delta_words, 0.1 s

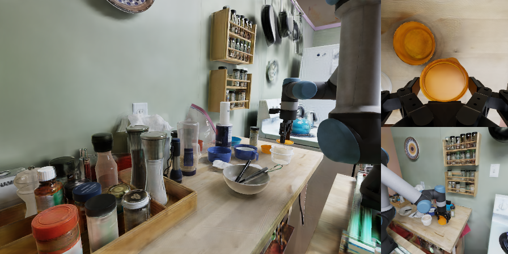R 482 238 902, 0 100 -1, 67 1 74, 77. Camera 304, 0 19 98, 100 -1 0

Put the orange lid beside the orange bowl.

R left 24 up 5 away 1 tipaway 1 cw 1 open 1
